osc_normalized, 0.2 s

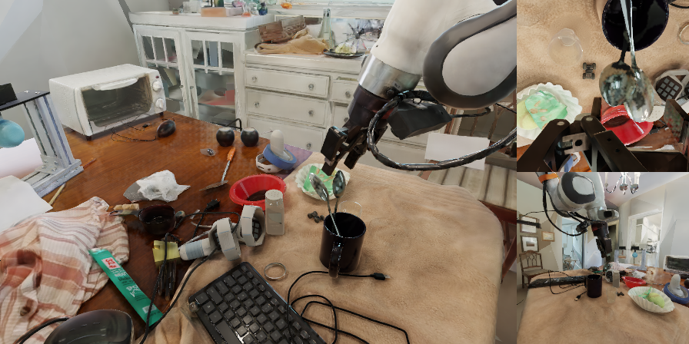R 537 -10 202, 31 1 -95, 36 92 13, 62. Camera 378 533 518, 46 -72 -51, -85 -53 -2

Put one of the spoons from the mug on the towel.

[0.002, 0.000, -0.065, 0.005, -0.037, -0.030, -0.40]
